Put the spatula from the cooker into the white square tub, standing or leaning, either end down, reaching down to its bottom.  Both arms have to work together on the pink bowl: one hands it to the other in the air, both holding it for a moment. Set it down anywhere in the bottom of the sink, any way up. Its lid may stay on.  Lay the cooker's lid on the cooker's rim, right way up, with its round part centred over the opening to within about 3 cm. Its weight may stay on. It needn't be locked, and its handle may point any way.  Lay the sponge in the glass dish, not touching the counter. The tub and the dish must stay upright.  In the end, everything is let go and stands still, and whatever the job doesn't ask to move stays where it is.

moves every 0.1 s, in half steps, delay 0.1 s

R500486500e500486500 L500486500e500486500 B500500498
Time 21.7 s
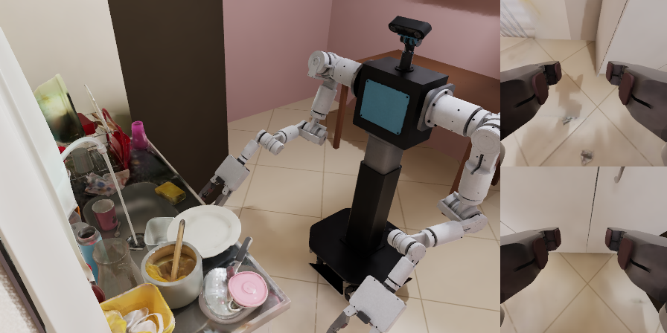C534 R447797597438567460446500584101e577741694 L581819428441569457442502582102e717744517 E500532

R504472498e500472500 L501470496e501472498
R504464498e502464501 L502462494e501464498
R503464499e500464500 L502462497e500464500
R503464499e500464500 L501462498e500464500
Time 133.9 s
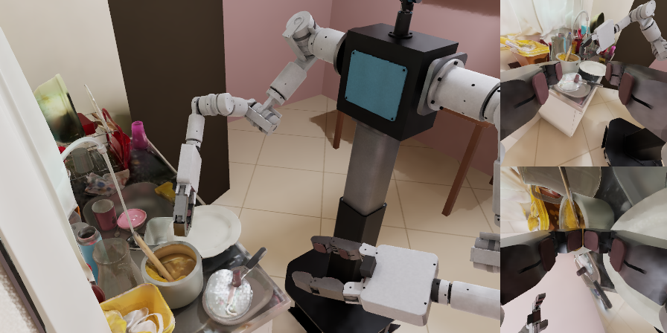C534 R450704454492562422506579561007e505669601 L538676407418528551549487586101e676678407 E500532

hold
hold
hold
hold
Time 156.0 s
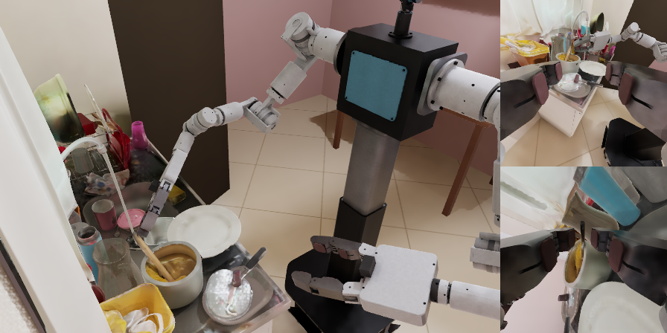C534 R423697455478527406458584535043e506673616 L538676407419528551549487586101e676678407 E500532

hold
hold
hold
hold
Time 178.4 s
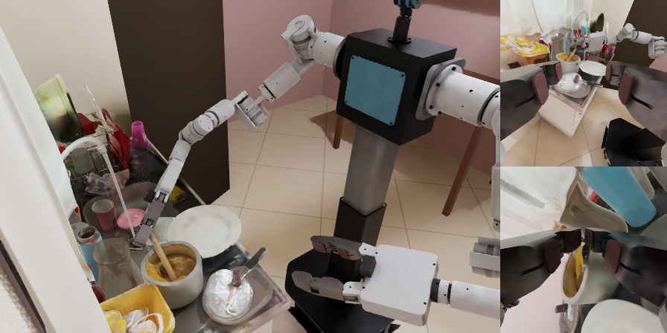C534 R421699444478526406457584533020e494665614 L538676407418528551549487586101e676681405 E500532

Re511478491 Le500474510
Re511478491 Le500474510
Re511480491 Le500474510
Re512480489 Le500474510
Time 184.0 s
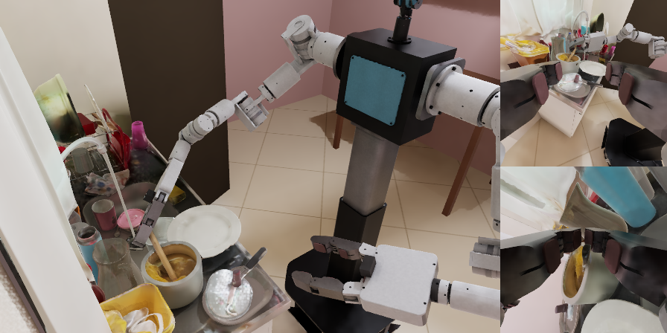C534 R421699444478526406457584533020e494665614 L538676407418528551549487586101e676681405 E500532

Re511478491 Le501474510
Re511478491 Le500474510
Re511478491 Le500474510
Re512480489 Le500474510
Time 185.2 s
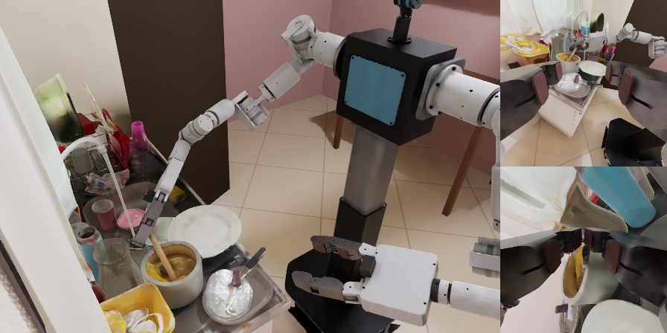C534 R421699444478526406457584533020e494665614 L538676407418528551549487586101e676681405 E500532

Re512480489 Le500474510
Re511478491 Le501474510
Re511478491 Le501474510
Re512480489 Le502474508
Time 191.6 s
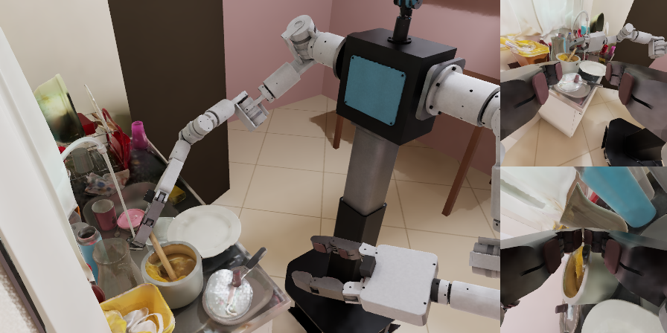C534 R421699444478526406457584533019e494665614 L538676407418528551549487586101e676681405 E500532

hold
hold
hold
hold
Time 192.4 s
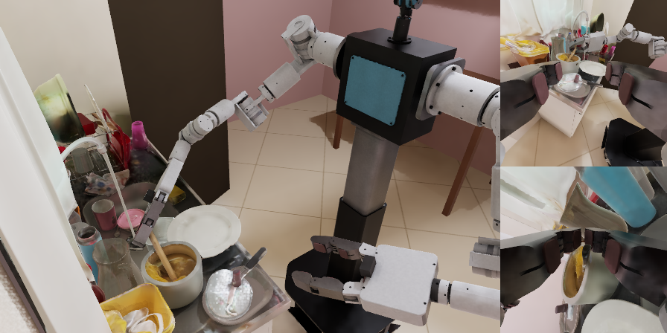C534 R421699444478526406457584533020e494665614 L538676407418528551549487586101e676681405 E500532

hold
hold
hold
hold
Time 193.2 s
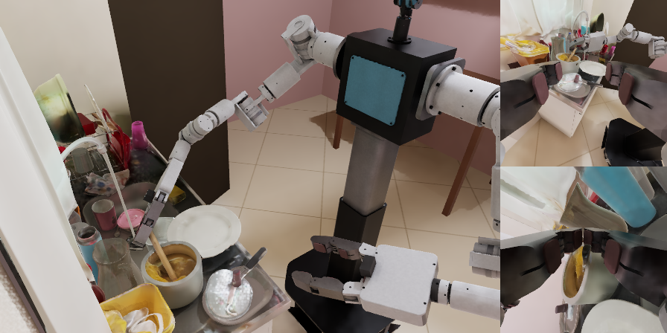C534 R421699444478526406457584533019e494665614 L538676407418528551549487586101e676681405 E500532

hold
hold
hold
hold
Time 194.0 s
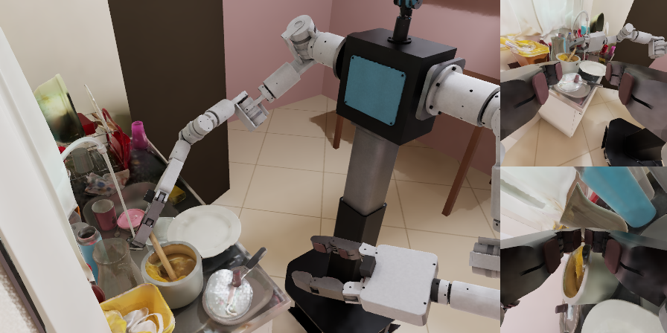C534 R421699444478526406457584533020e494665614 L538676407418528551549487586101e676681405 E500532

hold
hold
hold
hold
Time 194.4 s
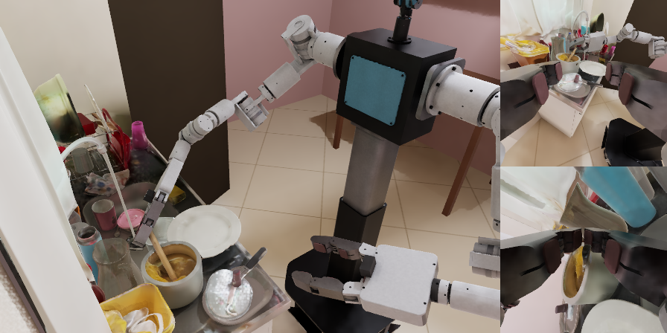C534 R421699444478526406457584533019e494665614 L538676407418528551549487586101e676681405 E500532

hold
hold
hold
hold
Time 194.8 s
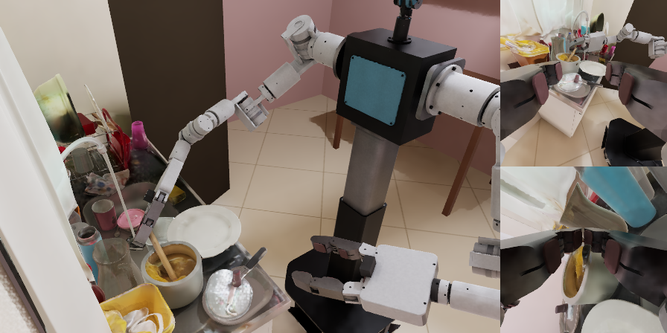C534 R421699444478526406457584533020e494665614 L538676407418528551549487586101e676681405 E500532

hold
hold
hold
hold
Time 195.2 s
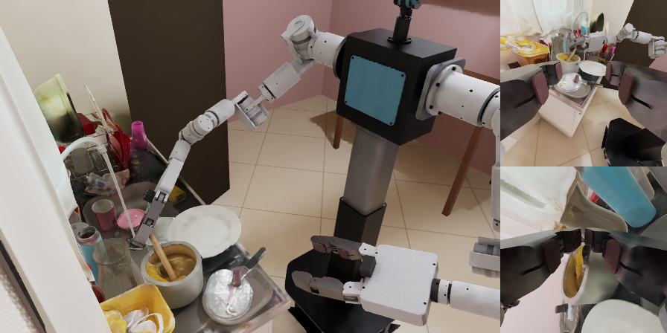C534 R421699444478526406457584533020e494665614 L538676407418528551549487586101e676681405 E500532

hold
hold
hold
hold
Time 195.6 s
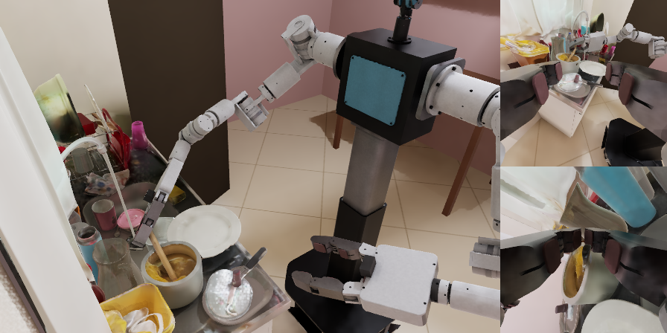C534 R421699444478526406457584533019e494665614 L538676407418528551549487586101e676681405 E500532

hold
hold
hold
hold
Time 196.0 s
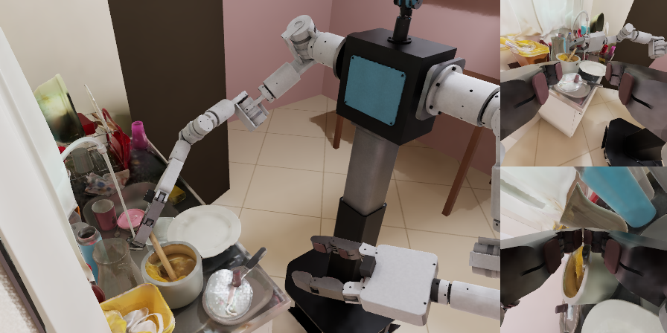C534 R421699444478526406457584533019e494665614 L538676407418528551549487586101e676681405 E500532

hold
hold
R500502500500500500533
R501502498500500500533
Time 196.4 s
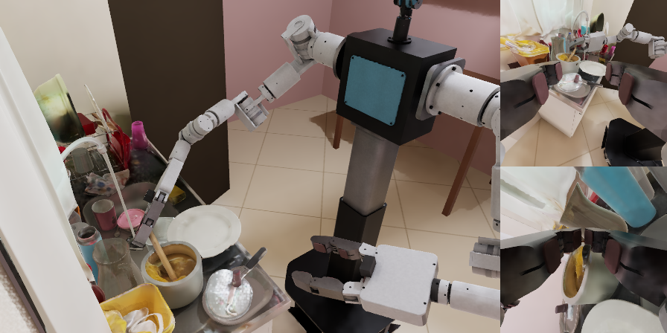C534 R421699444478526406457584533031e494665614 L538676407418528551549487586101e676681405 E500532

R500502500501500498511
hold
hold
hold
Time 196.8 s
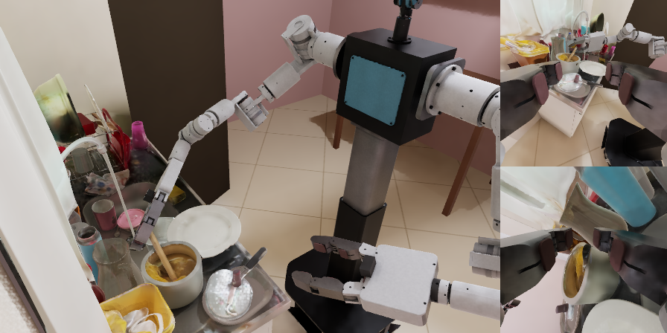C534 R421699444479527406457584534051e494665614 L538676407418528551549487586101e676681405 E500532

hold
hold
hold
hold
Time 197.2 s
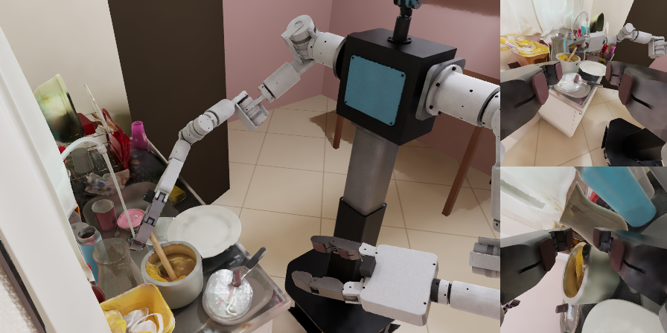C534 R421699444479527406457584534053e494665614 L538676407418528551549487586101e676681405 E500532

hold
hold
hold
hold
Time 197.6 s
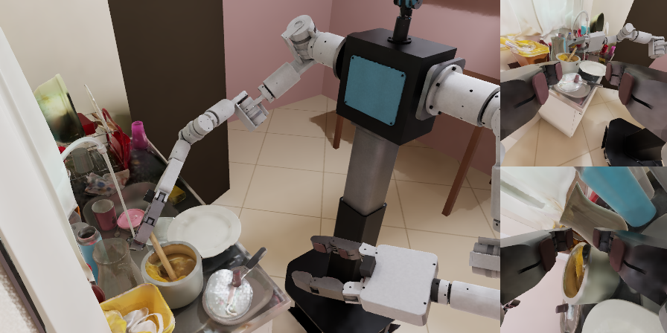C534 R421699444479527406457584534052e494665614 L538676407418528551549487586101e676681405 E500532

hold
hold
hold
hold
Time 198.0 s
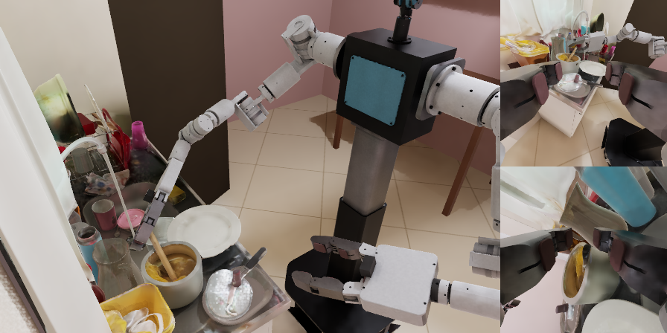C534 R421699444479527406457584534053e494665614 L538676407418528551549487586101e676681405 E500532

hold
hold
hold
hold
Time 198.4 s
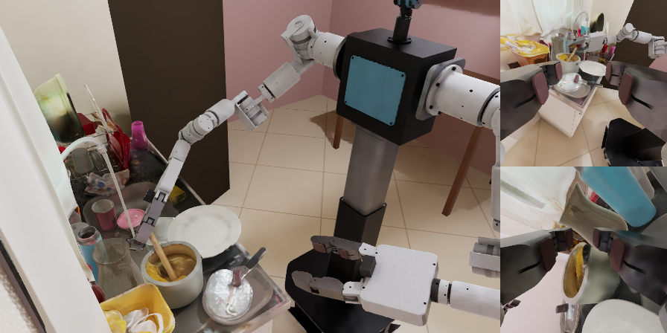C534 R421699444479527406457584534052e494665614 L538676407418528551549487586101e676681405 E500532

hold
hold
hold
hold
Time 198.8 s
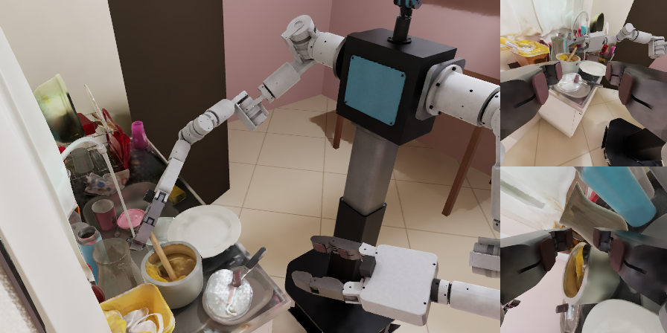C534 R421699444479527406457584534053e494665614 L538676407418528551549487586101e676681405 E500532

hold
hold
hold
hold
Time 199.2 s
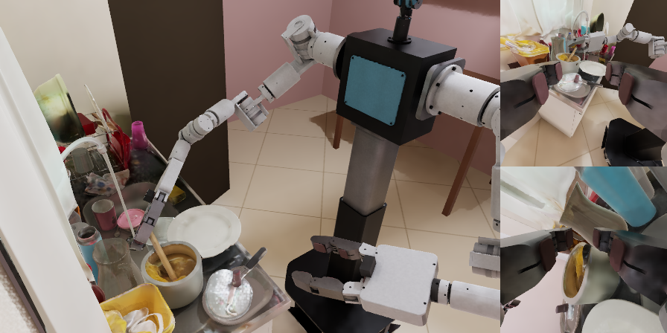C534 R421699444479527406457584534052e494665614 L538676407418528551549487586101e676681405 E500532

hold
hold
hold
hold
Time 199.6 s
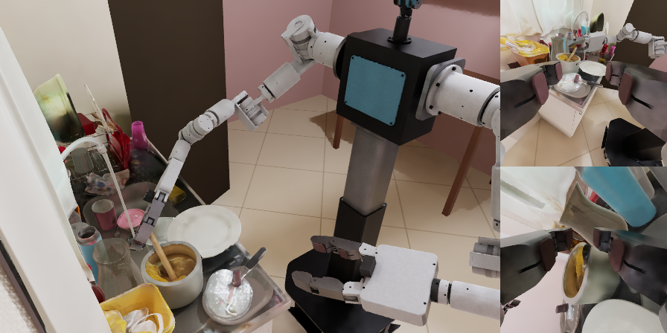C534 R421699444479527406457584534053e494665614 L538676407418528551549487586101e676681405 E500532

hold
hold
hold
hold
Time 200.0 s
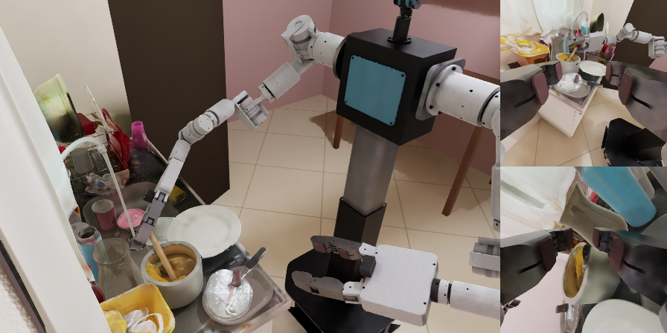C534 R421699444479527406457584534052e494665614 L538676407418528551549487586101e676681405 E500532

hold
hold
hold
hold
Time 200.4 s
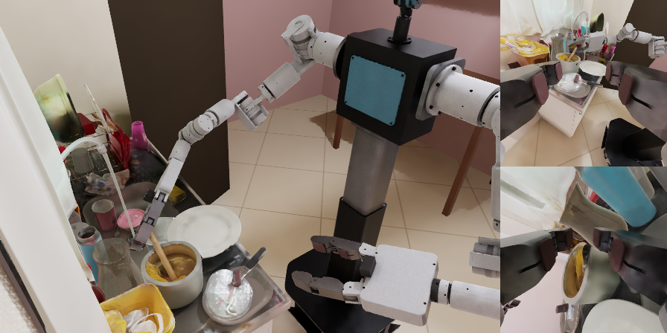C534 R421699444479527406457584534053e493665614 L538676407418528551549487586101e676681405 E500532

R505502503503498495500
R510506509507496490500
R509504511511494488500
R508504513511494488500
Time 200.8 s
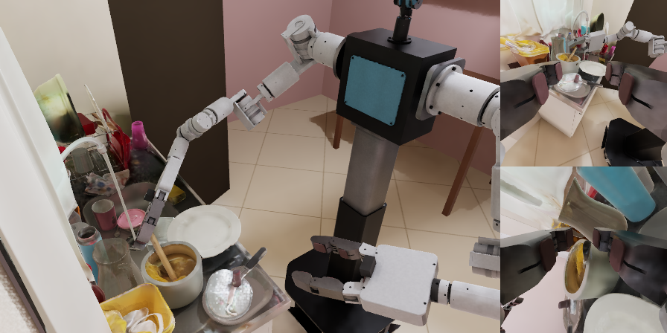C534 R423700445482531407461585536052e492663614 L538676407418528551549487586101e676681405 E500532

R509500511508494488500
R511506512509494487500
R509504511510496485500
R508502510509496487500
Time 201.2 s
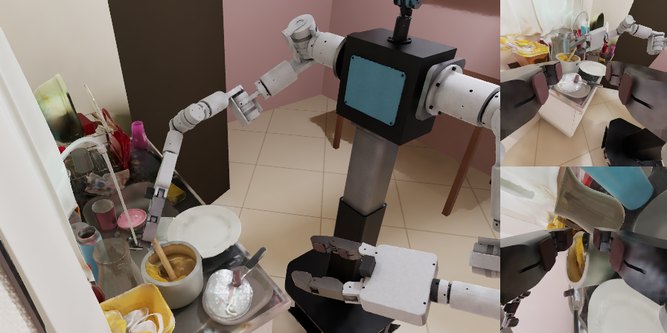C534 R426701448490539409468586540053e488657613 L538676407418528551549487586101e676681405 E500532

R508504510509494490500
R508502510509496490500e497488476
R504498505503498495500e503500485
R504498498
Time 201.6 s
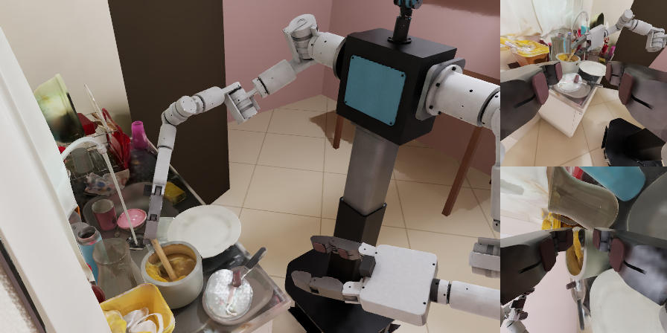C534 R428701450496546411474585545052e486653610 L538676407418528551549487586101e676681405 E500532

hold
hold
hold
hold
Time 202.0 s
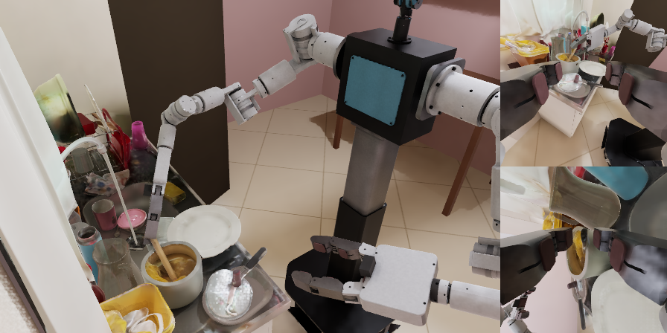C534 R427701450496546411474585545053e486653609 L538676407418528551549487586101e676681405 E500532

hold
hold
hold
hold
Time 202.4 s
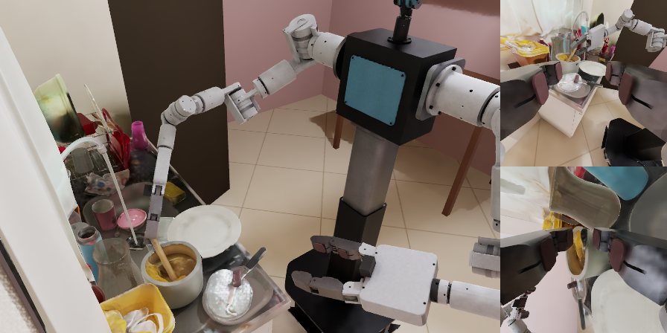C534 R427701450496546411473585545052e486653609 L538676407418528551549487586101e676681405 E500532

hold
hold
hold
hold
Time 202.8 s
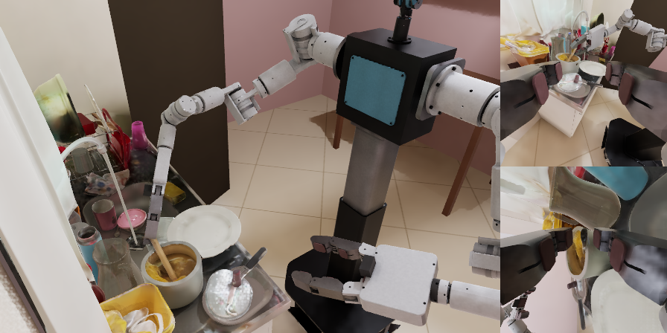C534 R427701450496546411473585545052e486653609 L538676407418528551549487586101e676681405 E500532

hold
hold
hold
hold
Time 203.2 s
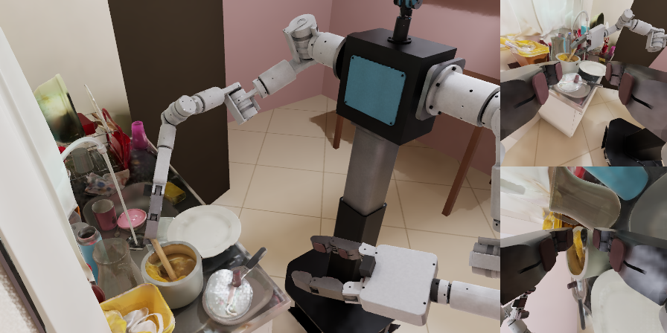C534 R427701450496546411473585545052e486653609 L538676407418528551549487586101e676681405 E500532

hold
hold
hold
hold
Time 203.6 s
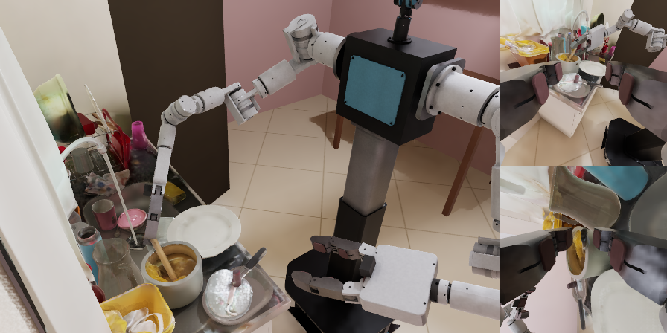C534 R427701450496546411473585545052e486653609 L538676407418528551549487586101e676681405 E500532

hold
hold
hold
hold
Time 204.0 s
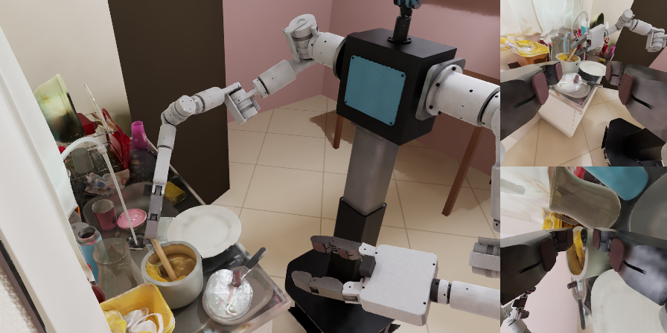C534 R427701450496546411473585545052e486653609 L538676407418528551549487586101e676681405 E500532

hold
hold
hold
hold
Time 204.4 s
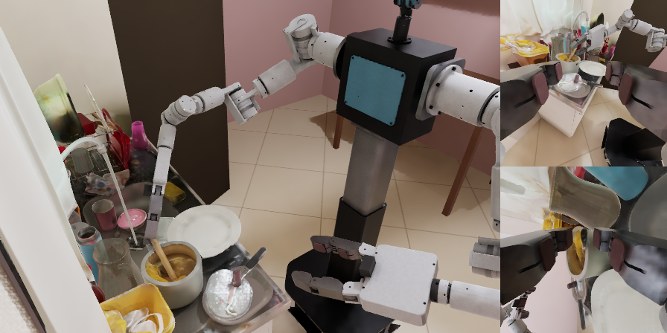C534 R427701450496546411473585545052e486653609 L538676407418528551549487586101e676681405 E500532

hold
hold
hold
hold
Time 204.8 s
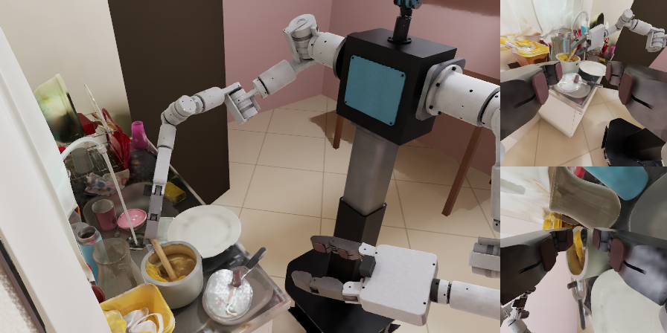C534 R427701450496546411473585545052e486653609 L538676407418528551549487586101e676681405 E500532

hold
hold
hold
hold
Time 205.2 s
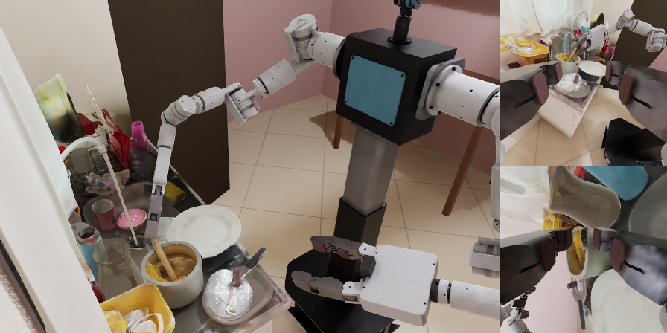C534 R427701450496546411473585545052e486653609 L538676407418528551549487586101e676681405 E500532

hold
hold
hold
hold
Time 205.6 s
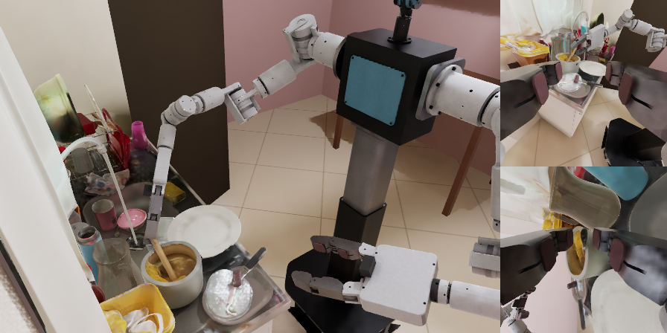C534 R427701450496546411473585545052e486653609 L538676407418528551549487586101e676681405 E500532

hold
hold
hold
hold
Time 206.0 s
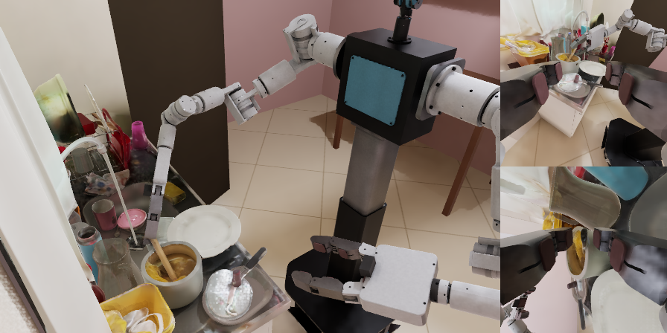C534 R427701450496546411473585545052e486653609 L538676407418528551549487586101e676681405 E500532

hold
hold
hold
hold
